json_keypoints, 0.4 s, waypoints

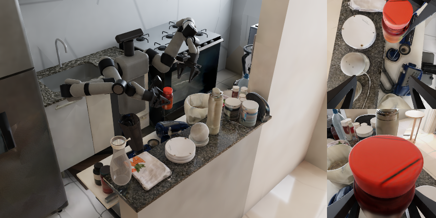R 406 -83 392, 44 82 -36, 88 -47 -1, 53. L 417 29 475, 10 -53 -84, -99 -14 -3, 68. Camera 1431 -1022 1284, -62 55 -56, 67 75 0
{"right": {"points": [353.2, -181.7, 434.9, 373.8, -65.4, 392.4, 438.3, -100.2, 391.7]}, "left": {"points": [405.4, 92.8, 576.0, 373.9, 22.9, 473.8, 460.8, 34.8, 476.6]}}

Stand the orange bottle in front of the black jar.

{"right": {"points": [310.5, -329.0, 453.9, 362.7, -227.4, 413.5, 390.1, -247.1, 413.6]}, "left": {"points": [362.8, 231.8, 566.6, 381.8, 147.9, 472.0, 454.8, 196.2, 485.2]}}
